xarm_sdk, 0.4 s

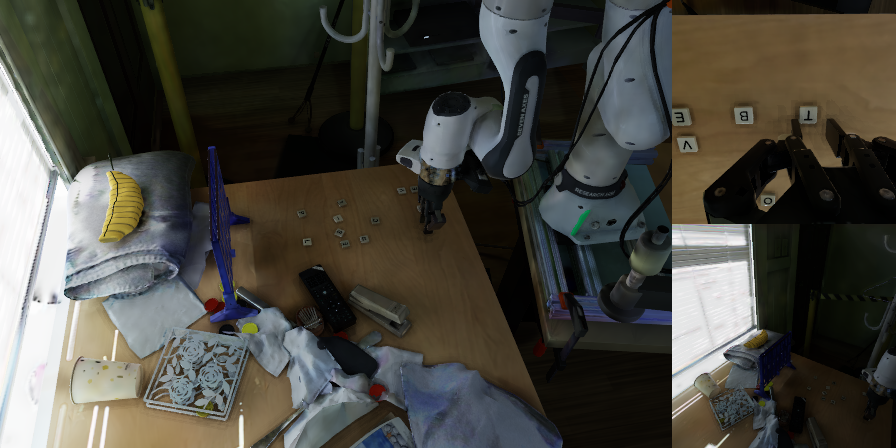R 321 24 27, 1 0 -100, -22 98 0, 32. Camera 483 876 1020, 4 -65 -76, -100 -6 0
arm.set_servo_cartesian([321.0, 23.8, 26.7, 179.9, 0.7, -167.6])
arm.set_gripper_position(308)

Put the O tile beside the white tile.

arm.set_servo_cartesian([386.8, 8.3, 42.3, 180.4, 0.0, -170.1])
arm.set_gripper_position(309)
